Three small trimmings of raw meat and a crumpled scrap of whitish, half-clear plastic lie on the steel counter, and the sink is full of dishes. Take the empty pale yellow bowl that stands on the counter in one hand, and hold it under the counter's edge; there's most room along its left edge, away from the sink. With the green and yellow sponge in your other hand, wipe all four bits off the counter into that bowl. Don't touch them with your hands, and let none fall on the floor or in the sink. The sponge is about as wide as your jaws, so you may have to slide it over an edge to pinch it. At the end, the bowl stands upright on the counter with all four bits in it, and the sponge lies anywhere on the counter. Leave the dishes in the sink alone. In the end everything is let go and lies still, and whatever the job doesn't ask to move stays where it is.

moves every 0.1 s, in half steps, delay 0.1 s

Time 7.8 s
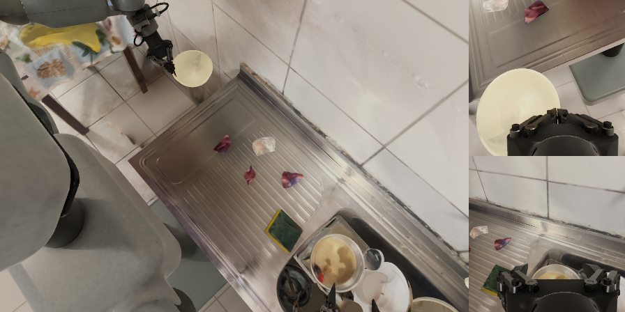C571 R574682232529561574594496466090e469642136 L455721397532589469410519460004e359627375

R490578581482446495500e638468502
R480592583479438493500e652466514
R464604579476432494500e658466528
R455612567474430497500e656470543
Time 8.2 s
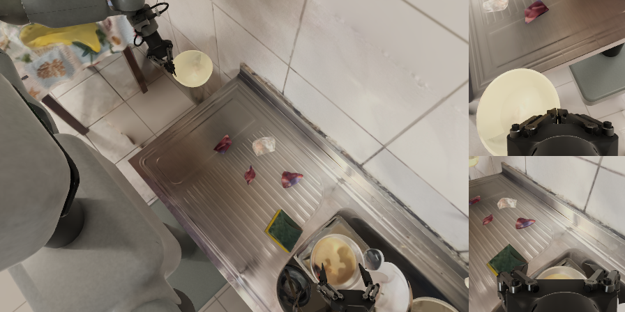C571 R571698247504570572599488506090e495637137 L455721397532589469410519460004e359627375

R446614553476430498500e649474557
R446608537476434498500e635476566
R447598519478440499500e616480567
R455582508479448500500e595486565
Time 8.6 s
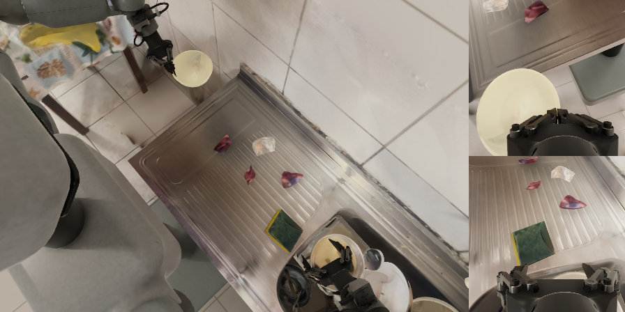C571 R561719256476581554584490553090e522632147 L455721397532589469410519460004e359627375

R465564497484460500500e569492553
R478538499491474500500e541496533
R491516500495490502500e518500517
R497504501
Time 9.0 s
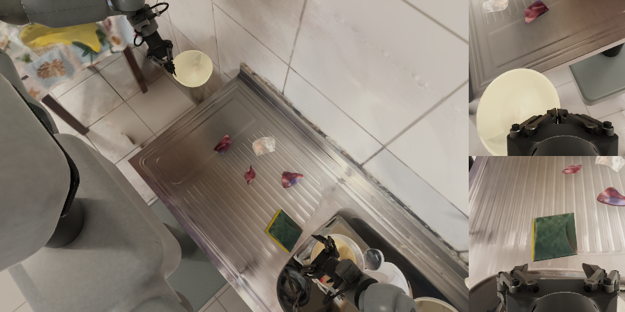C571 R555730256464585539569496573090e534630156 L455721397532589469410519460004e359627375

hold
hold
hold
R501504503 L500512500
R499508506502500501500 L500524500
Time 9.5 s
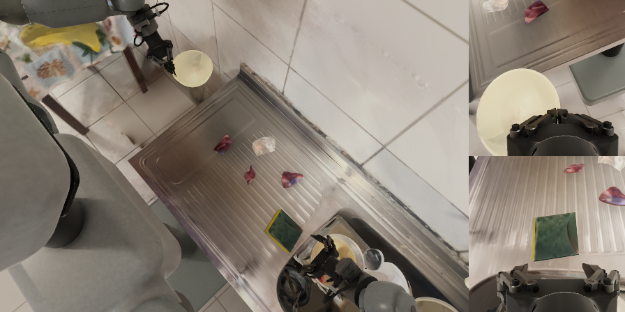C571 R555730256464585538568496573090e535630157 L456721396532589469410519460004e359627375

R498510508504500502500 L498530499
R495512504 L496532498
R495512504503500504500 L498532499
R494510506 L497530501
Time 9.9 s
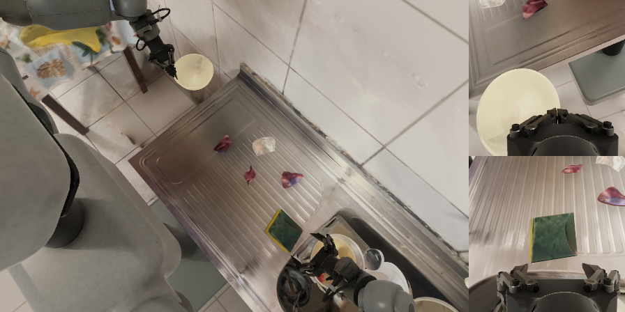C571 R555732257463584540569495573090e536630158 L456727396533589469410519460004e360628376

R496512503 L497530501
R493510505501500503500 L497530501
R491510504 L497532501
R492510502 L497532501
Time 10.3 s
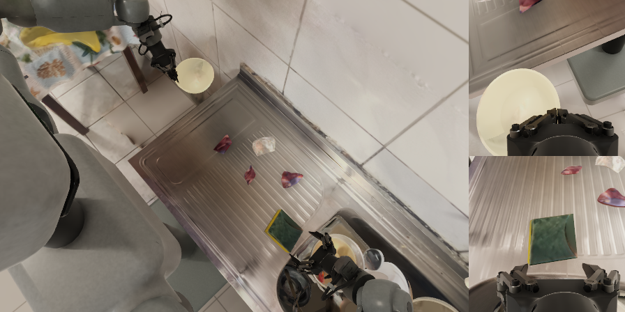C571 R554734259462583541569496572090e537630159 L456732396533589469410519460004e362628377

R491510504501500503500 L497532501
R493508505 L496530498
R491508504503498504500 L496530500
R490506506506498506500 L497532501
